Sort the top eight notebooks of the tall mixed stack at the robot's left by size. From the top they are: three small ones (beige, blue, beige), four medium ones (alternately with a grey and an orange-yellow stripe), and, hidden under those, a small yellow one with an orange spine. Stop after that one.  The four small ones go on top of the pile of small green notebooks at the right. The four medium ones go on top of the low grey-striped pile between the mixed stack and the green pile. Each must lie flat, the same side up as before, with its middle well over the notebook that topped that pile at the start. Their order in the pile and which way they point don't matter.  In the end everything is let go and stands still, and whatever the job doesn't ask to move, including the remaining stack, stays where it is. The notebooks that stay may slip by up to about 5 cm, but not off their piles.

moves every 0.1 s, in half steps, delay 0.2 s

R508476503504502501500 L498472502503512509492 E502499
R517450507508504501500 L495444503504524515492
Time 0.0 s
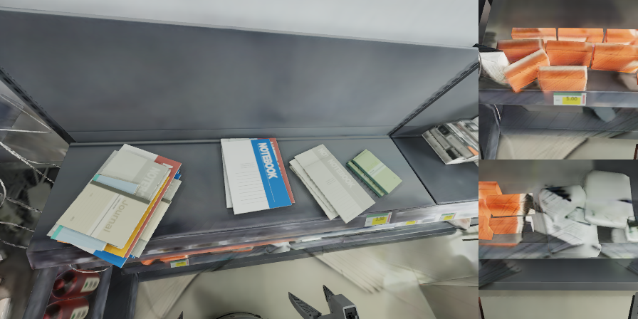C557 R591689244492587549599501514119e599583125 L471688225488587549598504518119e484583107 E500539

R527428506510506500500 L490428500505532521487
R529416507512506500500 L484422499506536525491
R535398510516508501500 L484418499506538525486
R541384509518508501500 L484418499504538525491
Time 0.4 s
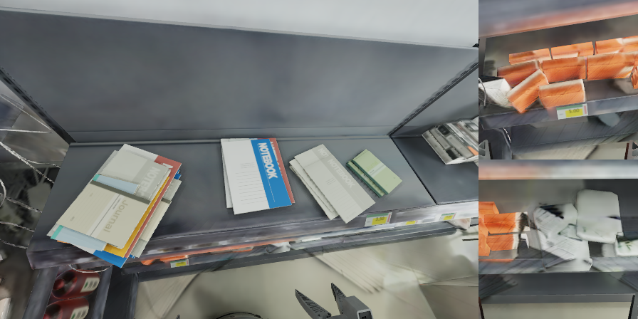C557 R594677247493583555599500512119e599583120 L470677227488583554599514501104e477581103 E500539

R541378509518508501500 L486418500504538525486
R541376511518508501500 L486416500506538525491
R541376513518510503500 L486416500506538525486
R541376513518510503500 L491416503506538525491
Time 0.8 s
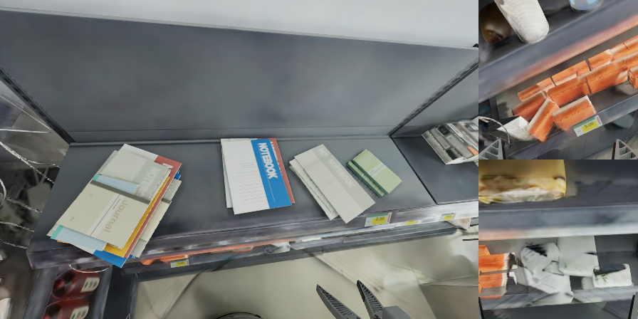C557 R602653250496575566600499507119e601581112 L468659228490579561592531476084e461574099 E500539

R541374513520508501500 L493414505506538525486
R541374513520508501500 L491414505506538525491
R537384512518508503500 L491416505506540525486
R533390511516506503500 L495418503506540525491
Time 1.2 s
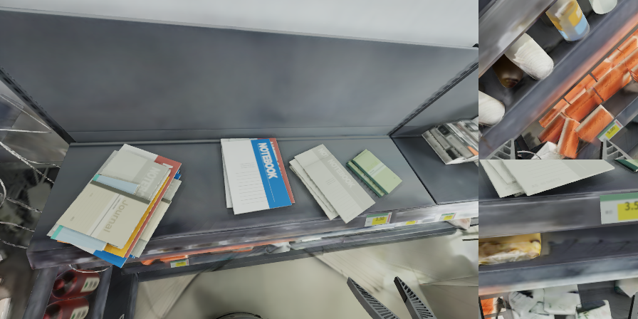C557 R611626253501565576600499500119e601580109 L466642229493574566577547456064e446561098 E500539

R527406510514506502500 L498418502506540525486
R520418511512506502500 L502422498506540525491
R515438508510504502500 L505426497504540525486
R513452508508502501500 L507430493502540523491
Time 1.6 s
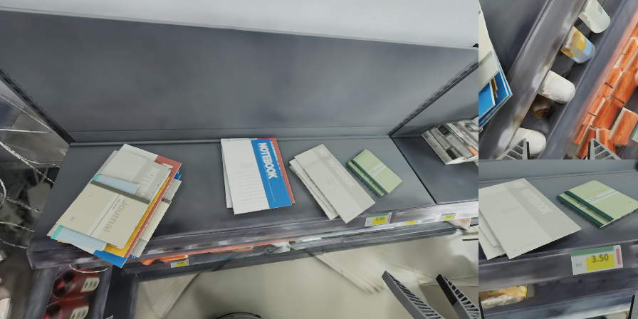C557 R618606255504556583600500495119e600580109 L463623232498570572553562442045e434544096 E500539

R505474505 L507430493502540523486
R500490502 L508434491502540523491
L506436491502538523487
L501436492502538523491
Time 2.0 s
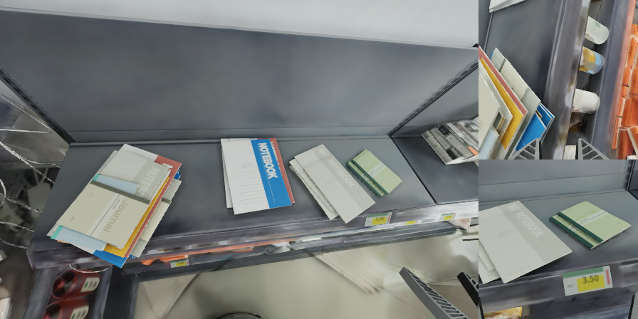C557 R621598257505553585600501493119e600580111 L462604234506566575524572434025e429528092 E500539

Re512500498 L499436496503536521489
Re514500498 L496436497505534521494
R506500499 L498448498503528517492
L498460498502522514496
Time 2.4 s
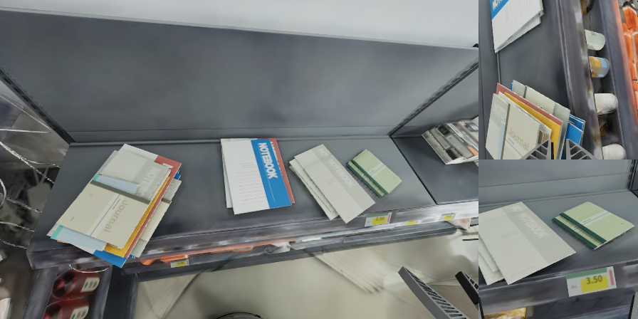C557 R620598257504553585600502494119e600581112 L462589234515565574495576435006e429521087 E500539

L500478500501512508500
L502494500
hold
hold
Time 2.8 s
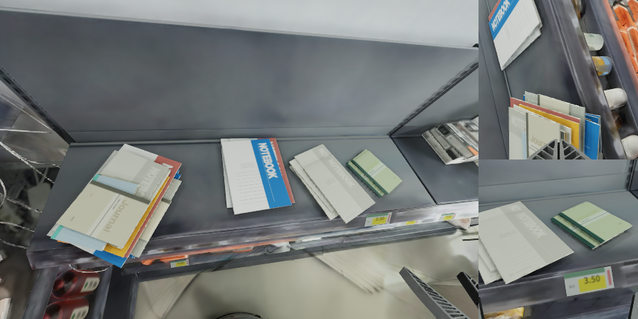C557 R620598257505553585600501494119e601581111 L461582234519566573480575437000e429518086 E500539

hold
hold
B505502500
B509504500
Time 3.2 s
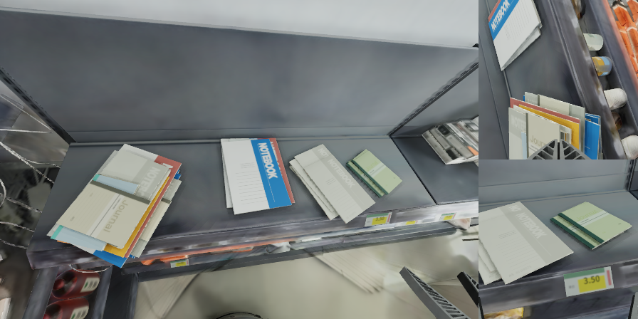C557 R620598257505553585600501494119e601581111 L462582234519566573480575437000e429518086 E500539

B514505500
B518507500
B520508500
B521508500
B521509500
B521509500
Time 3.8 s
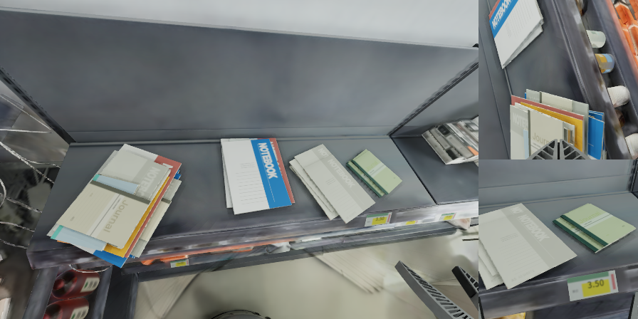C557 R619598259505553585600501494119e600581114 L460582236519566573480575437000e427518089 E500539

B521509500
B521509500
B521508500
B521508500
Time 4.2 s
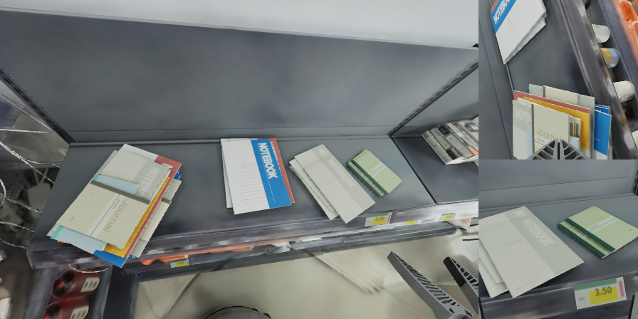C557 R616598264505553585600501494119e597581119 L457582241519566573480575437000e425518094 E500539

B522508500
B522509500
B522509500
B521509500
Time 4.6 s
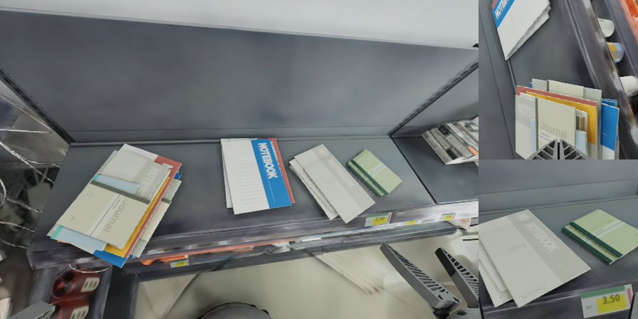C557 R614598268505553585600501494119e595581123 L455582245519566573480575437000e423518098 E500539

B521509500
B521509500
B521509500
B521509500
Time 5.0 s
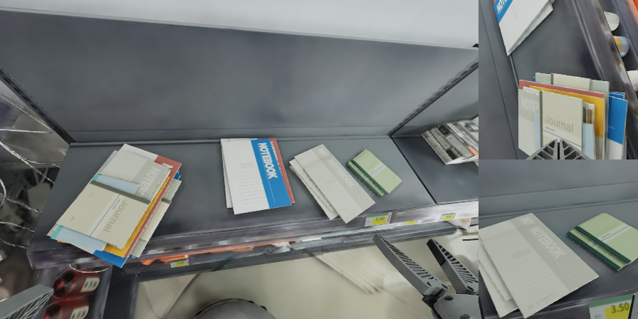C557 R611598273505553585600501494119e592581128 L453582250519566573480575437000e420518103 E500539

B521508500
B521508500
B521508500
B521509500
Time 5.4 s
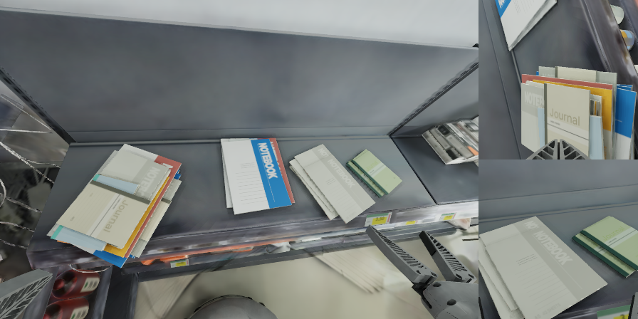C557 R609598277505553585600501494119e590581132 L450582254519566573480575437000e417518107 E500539

B522509500
B522509500
B522509500
B522509500
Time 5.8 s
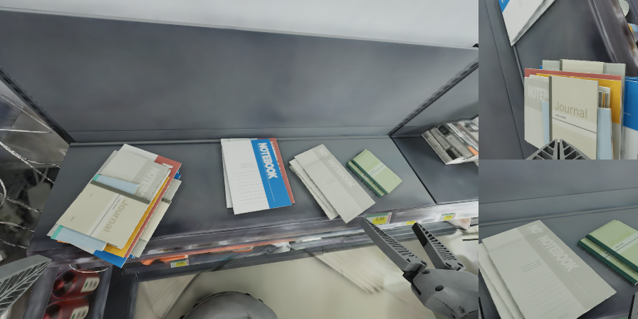C557 R606598281505553585600501494119e587581136 L448582259519566573480575437000e415518111 E500539

B521509500
B521508500
B521508500
B521508500
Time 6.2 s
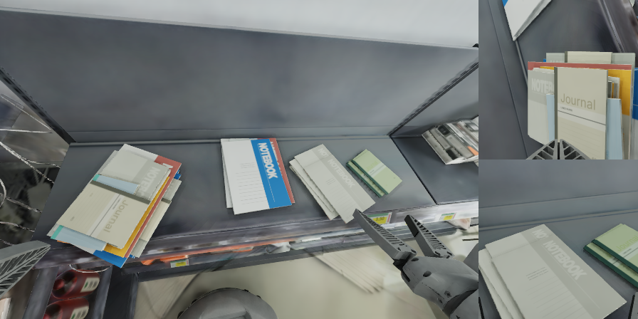C557 R604598285505553585600501494119e585581140 L445582263519566573480575437000e413518115 E500539

B521509500
B521509500
B521509500
B521509500
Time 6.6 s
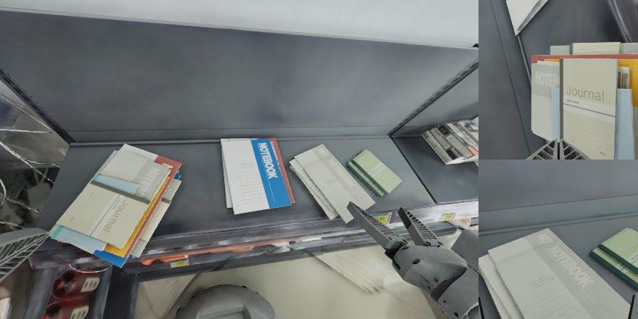C557 R602598290505553585600501494119e583581145 L443582267519566573480575437000e410518120 E500539

B521509500
B521509500
B521509500
B522508500
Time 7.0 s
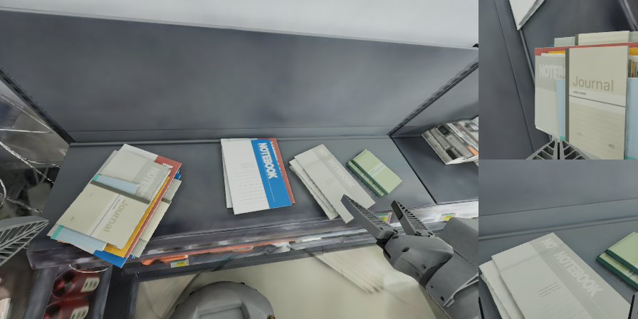C557 R599598295505553585600501494119e580581149 L440582272519566573480575437000e407518125 E500539

B522508500
B522508500
B517507500
B512505500
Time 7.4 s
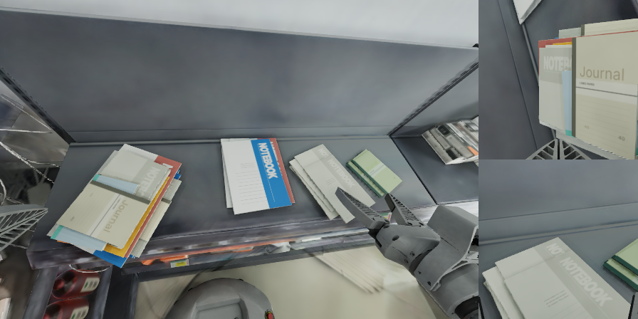C557 R597598299505553585600501494119e578581154 L438582276519566573480575437000e405518129 E500539

B508504500
B505502500
hold
hold
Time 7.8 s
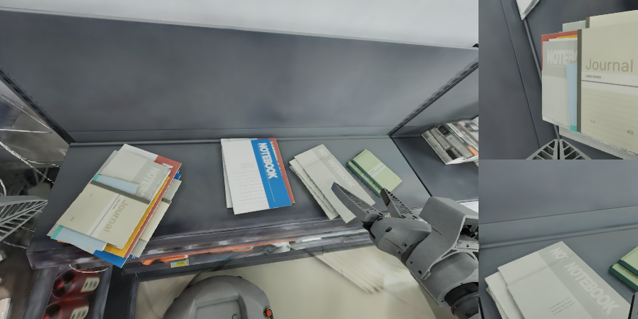C557 R595598302505553585600501494119e576580156 L436582279519566573480575437000e404518132 E500539

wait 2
R473498492506494491495
R448498483509486483495
R426504472512480474489
R414506466515476468491
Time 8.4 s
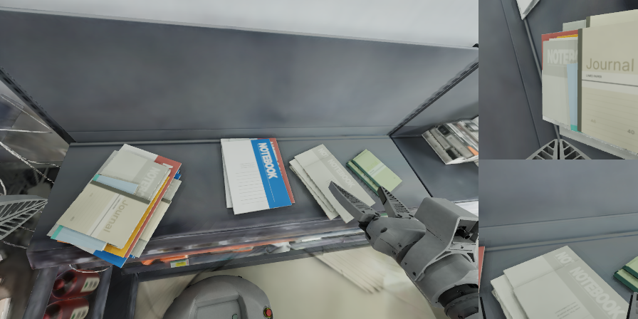C557 R593597302505551586600499495116e577580154 L436582279519566573480575437000e403518132 E500539

R403508460516474466487
R401506462516474466491
R397504463516472466487
R396502465516472464491
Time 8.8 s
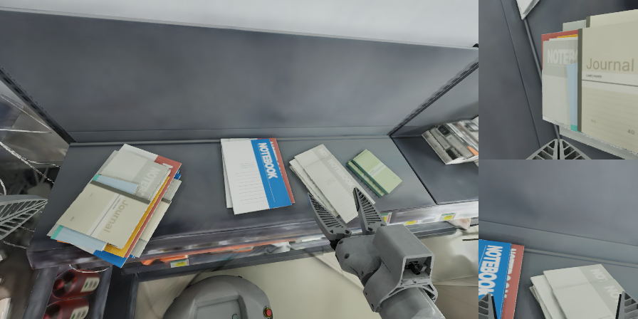C557 R572596296499539592596476511097e591570136 L436582279519566573480575437000e404518132 E500539

R396500467518472464486
R397496471520472465491
R397494471520472467487
R399492474518474466491
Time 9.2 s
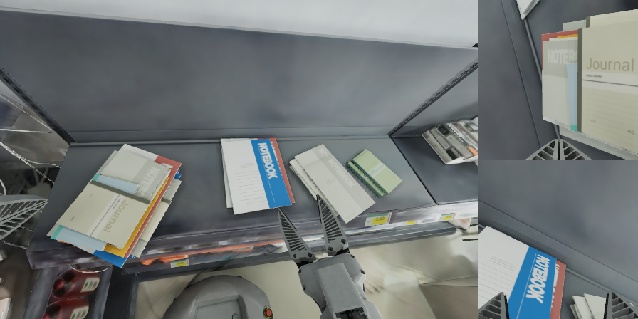C557 R553597289491531595586455523080e603566134 L436582279519566573480575437000e404518132 E500539

R403494474518474464486
R403494476520474465491
R401496476520474465487
R403496476520474467492
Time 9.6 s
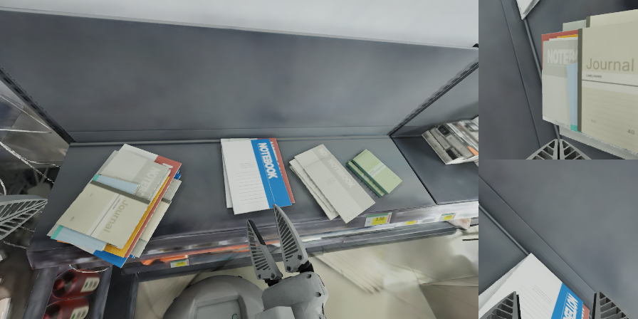C557 R528596281477522595564430532058e609569142 L436582279519566573480575437000e404518132 E500539

R402496478520474467487
R398496477520474467491
R390498478522476467489
R380498479524476467493
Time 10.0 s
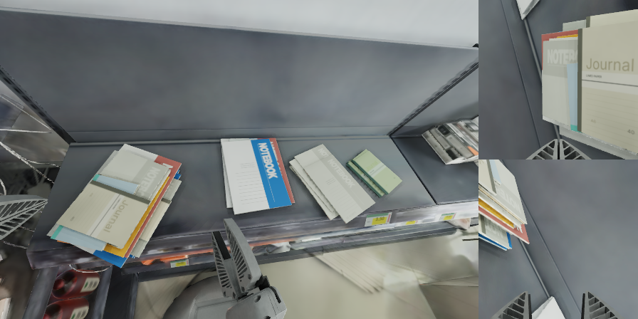C557 R506597273463517591539413532039e608574151 L436582279519566573480575437000e404518132 E500539

R369502481523478471493
R365504482524480476500
R369506485521482481500
R371506485521484485500
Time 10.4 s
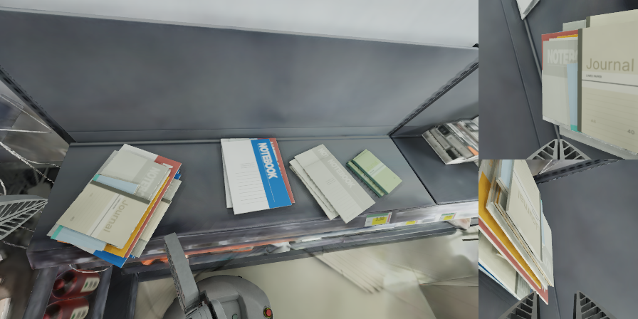C557 R484599267452514586515404524028e601579159 L436582279519566573480575437000e404518132 E500539

R391502486518488489500
R407500489514490490500
R432494493511492494500
R448494494509494495500
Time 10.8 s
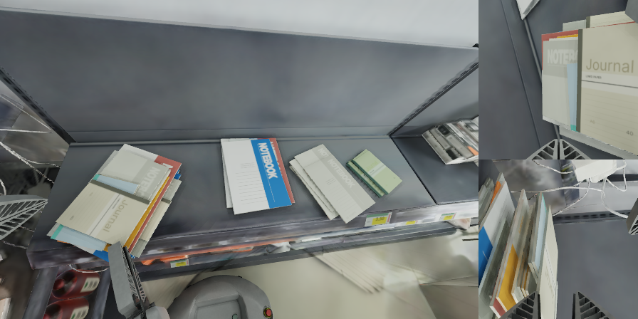C557 R458603263443509582500401511026e585583165 L436582279519566573480575437000e404518132 E500539

R470492495506496499500
R486488496
R494490497
R496494499
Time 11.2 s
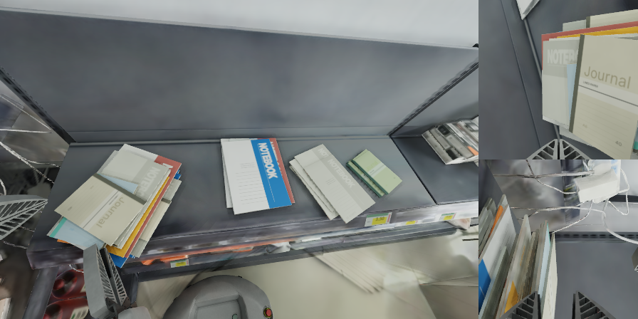C557 R451604262441507580497400506026e579583166 L436582279519566573480575437000e404518132 E500539

R496494499
R496494497
R496496497
R498496500
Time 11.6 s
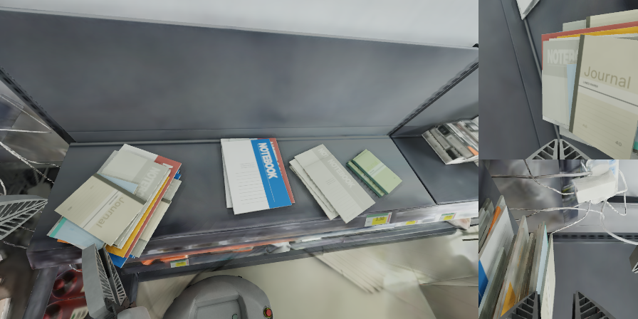C557 R450603262441507580497400506026e578583166 L436582279519566573480575437000e404518132 E500539

R498496500
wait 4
R486504502
R473510504
R461518506
R456522509
R457524513
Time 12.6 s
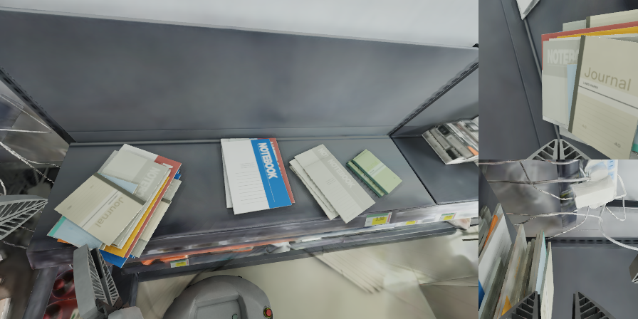C557 R446603262440506580497400505026e575583167 L436582279519566573480575437000e404518132 E500539

R461522516
R472516520
R480508521
R489504520
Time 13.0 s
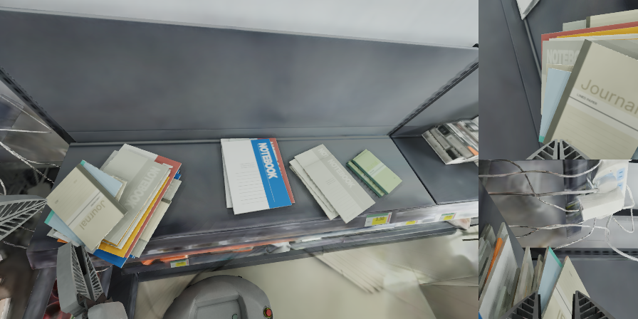C557 R438606264440506580497400505026e566582168 L436582279519566573480575437000e404518132 E500539

R493506519
R495506519
R495506519
R498506514498502500474
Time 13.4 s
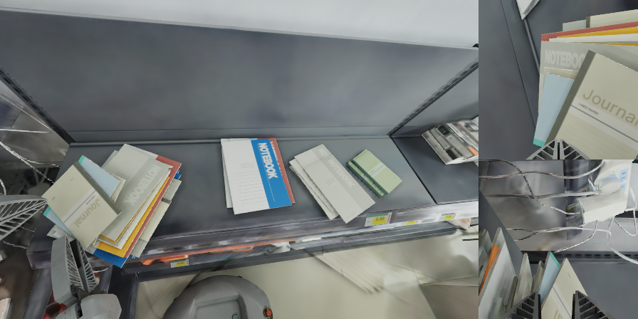C557 R435606266440506580497400505026e562581169 L436582279519566573480575437000e404518132 E500539

R503508509498502500474
R505506507498502500493
R505506507
R505506507
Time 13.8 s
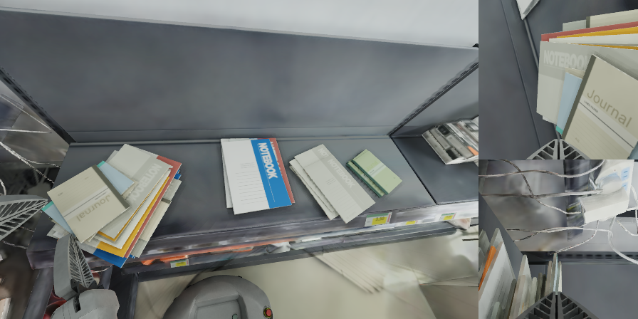C557 R433607268440506580497400506000e560581170 L436582279519566573480575437000e404518132 E500539

R505506505
R504496503504500501500
R504486503507500505500
R510474504509500506500
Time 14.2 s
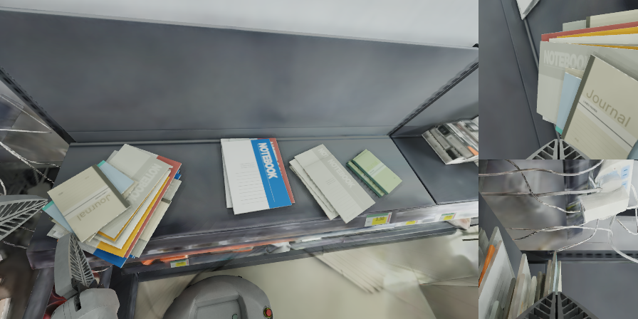C557 R434606268441506580498400505000e560581170 L436582279519566573480575437000e404518132 E500539

R514468500508500503500
R520458499
R527456498
R525462498
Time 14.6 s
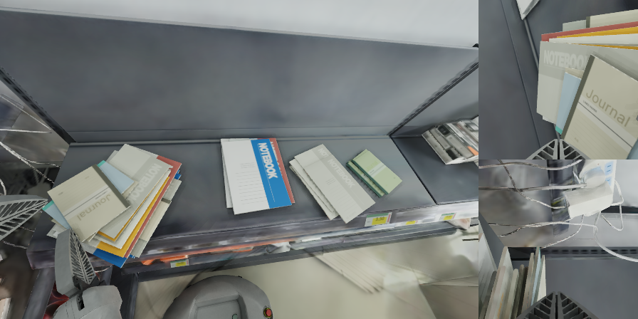C557 R436601270441500580501400501000e562581171 L436582279519566573480575437000e404518132 E500539

R518470499
R508484499
R504492499
R503494496
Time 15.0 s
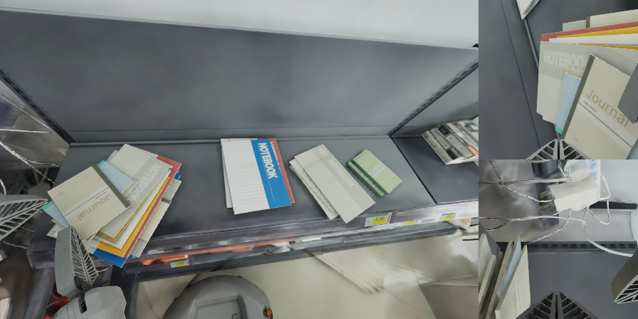C557 R439596270441500580501400501000e568583171 L436582279519566573480575437000e404518132 E500539

R501494496
R500494498
R500494498
R500496498
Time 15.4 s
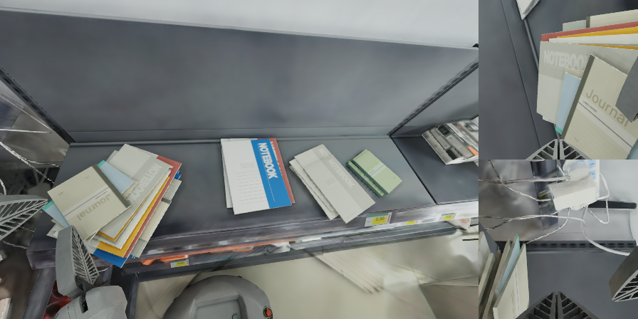C557 R440595270441500580501400501000e568583171 L436582279519566573480575437000e404518132 E500539

hold
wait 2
R494508485496506499514 L504508515493484491514
R488516472494510497508 L507516530485470481507
R482524459490514496513 L508514538483464479506
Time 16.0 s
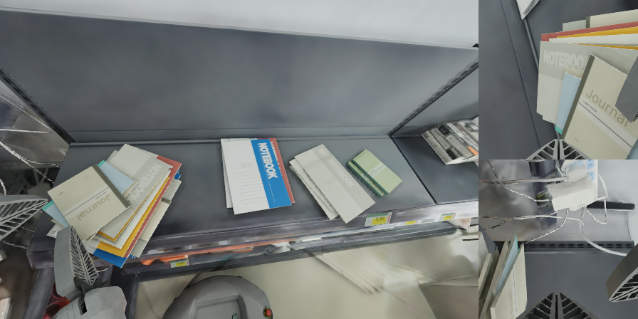C557 R440595269441500581500400500001e567582170 L437582280518566573482575436001e403518134 E500539

R483526457488518496507 L505510541485462479500
R479524452488518496513 L505508543487462482506
R477522452490516496509 L503504545486464484505
R480520458492514497510 L501502547486464484507e497440605
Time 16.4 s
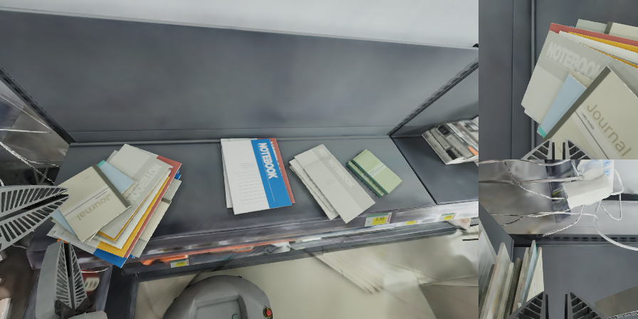C557 R438599264449505586498400505014e558578164 L439588285513572568509567426007e400515146 E500539

R485520465490512496507 L492498549488462486505e495462607
R495514483492508499500 L490482563489458482507e490540610
R499508494 L492476572487450478505e495582629
R502510500 L510480579482444471507e506600653
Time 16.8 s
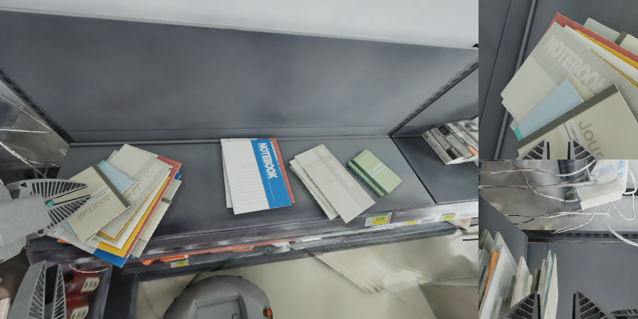C557 R434602256458510590496401509027e544568156 L441596288509580560533554423015e398507164 E500539

R504510501 L531480586481442467505e509536668
R502508498 L544478590481444467507e516466679
R502508498 L534476589478444470505e523426672
R502506500 L517474584478444474507e531422659
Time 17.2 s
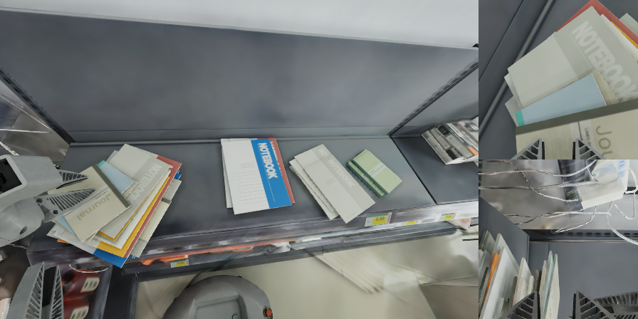C557 R433602255459511590496401511027e542567155 L440601294506584553561539431024e398517179 E500539

L507474580476442476505e537430644
L504478578476442476507e546446631
L504484574476442476506e550462616
L505490568480450476507e547470595
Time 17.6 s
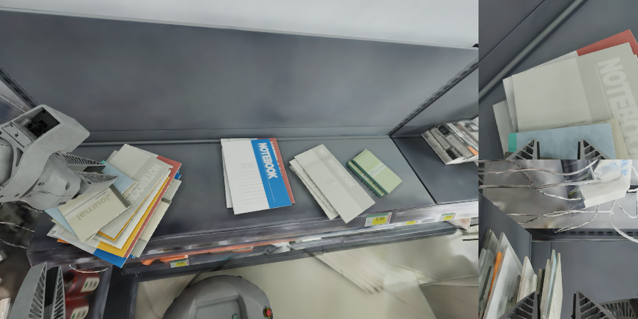C557 R434603255459512590496401511027e542566155 L444603302507589545580522444031e400512196 E500539

L507496558485458479500e543476572
L504492537496478489500
L501492518500494498500
L501496504
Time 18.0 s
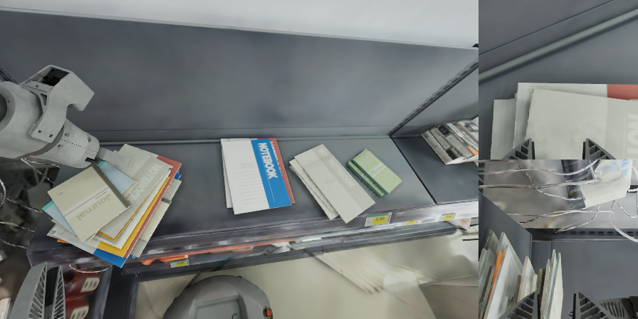C557 R434603255459512590496401512027e542566155 L445604313509594533596500474039e409507215 E500539

L502498500
hold
hold
hold
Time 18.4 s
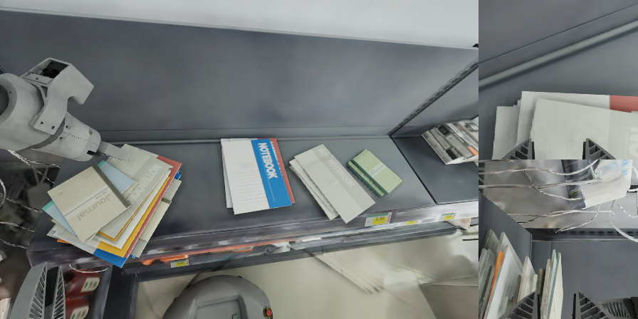C557 R434603255459512590496401512027e542566155 L445603314509594534597500475039e410506216 E500539

L500514498
L500526498
L502528498
L504524501e500486500
L502518500e500478502
L498498512
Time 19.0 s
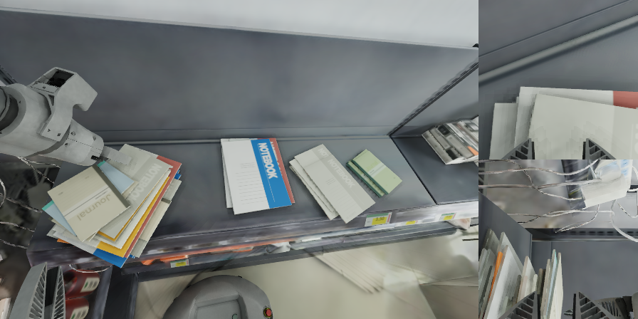C557 R434603255459512590496401512027e542566155 L445608313509594532597500475039e410507216 E500539

L498498502
L496500489
L495502483e488482484
L495500483e488478484
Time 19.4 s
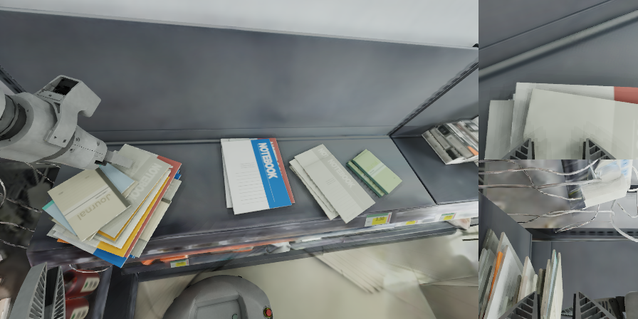C557 R434603255459512590496401512027e542566155 L445610313509594533597500475039e410505216 E500539

L493496481
L493498481
L493500483
L495502481
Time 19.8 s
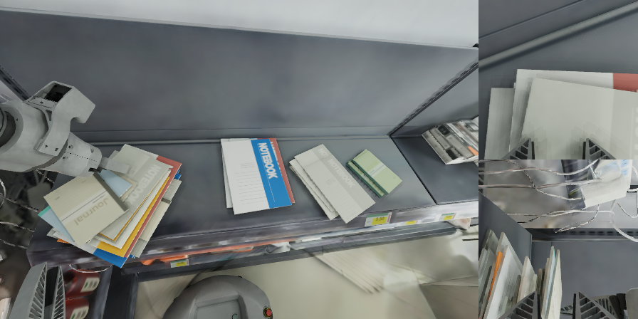C557 R434603255459512590496401512027e542566155 L444610309509594533597500475039e408502213 E500539

L495502481
L495502479e490484484
L495502479e491482482
L493496481
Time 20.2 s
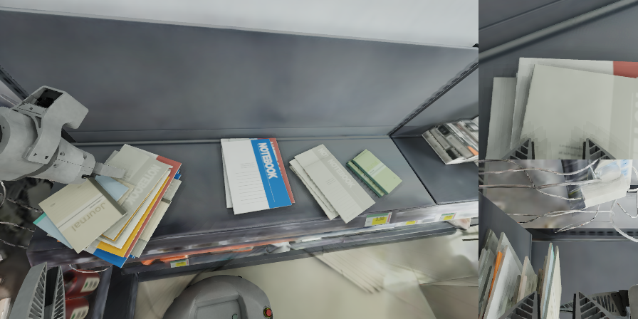C557 R434603255459512590496401512027e542566155 L443610306509594533597500475039e406502209 E500539

L496498489
L499500496
hold
hold
